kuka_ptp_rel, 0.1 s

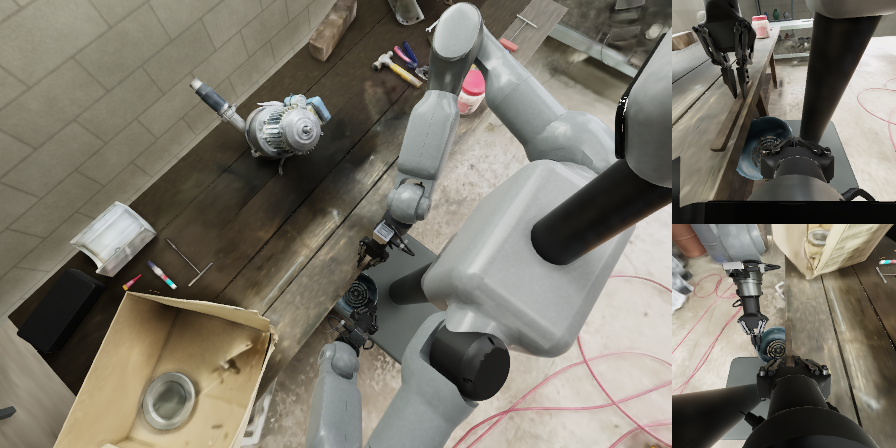R joints 34 74 -96 125 97 -25 22, 216 137 37, -1 50 -87, 100 1 0, 18. L joints 114 -3 -15 -118 -11 -11 18, 110 186 -58, 1 -71 -71, -100 0 -2, 5. Camera 191 289 956, 18 -22 -96, -78 -63 0

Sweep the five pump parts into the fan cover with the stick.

R: PTP_REL {A1 0.65, A2 -1.41, A3 -0.89, A4 0.33, A5 -1.27, A6 0.16, A7 -1.35}
R: GRIP(0.0)
L: PTP_REL {A1 1.70, A2 3.81, A3 2.44, A4 -1.17, A5 0.22, A6 -0.87, A7 -5.51}
L: GRIP(0.0)
